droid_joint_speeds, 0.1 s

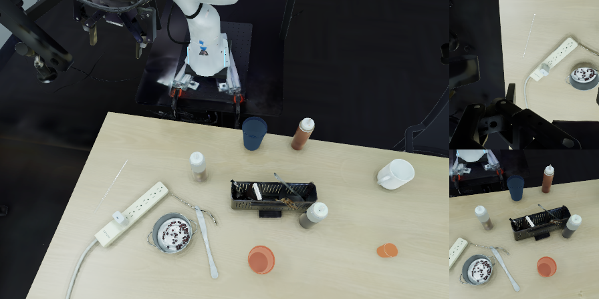R joints -4 -42 -4 -140 -17 116 -4, 398 -112 486, 26 -25 -93, 3 97 -25, 87. Camera 817 164 893, -46 -5 -89, -11 99 0

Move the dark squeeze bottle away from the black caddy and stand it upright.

[0.67, 0.69, -0.22, 0.24, 0.03, 0.47, 0.61, 0.00]
